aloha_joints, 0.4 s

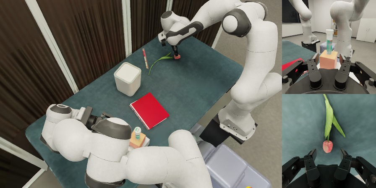R joints -22 31 16 -109 -30 126 -86, 572 -375 75, -19 -24 -95, 81 -59 -1, 61. L joints 61 48 -43 -99 1 59 104, 348 348 201, -81 -56 -18, -57 82 1, 56. Camera 1 499 1107, 39 -36 -85, -68 -74 0
[1.071, 0.834, -0.758, -1.721, 0.011, 1.029, 1.807, 0.66, -0.387, 0.550, 0.276, -1.905, -0.523, 2.202, -1.504, 0.72]

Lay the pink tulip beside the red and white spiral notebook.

[1.072, 0.830, -0.758, -1.727, 0.011, 1.031, 1.807, 0.66, -0.388, 0.556, 0.268, -1.916, -0.528, 2.221, -1.488, 0.72]
